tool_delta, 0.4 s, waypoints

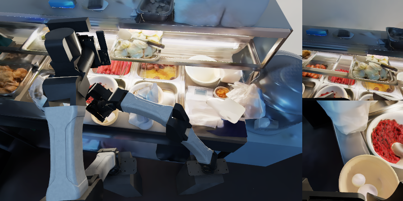R -258 731 398, -61 75 25, 45 7 89, 56. L -196 370 441, -4 21 98, 100 -2 4, 74. Camera 842, -2 83 55, 100 2 0

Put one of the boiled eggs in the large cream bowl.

R482518521498488503501 L500500500500500500500
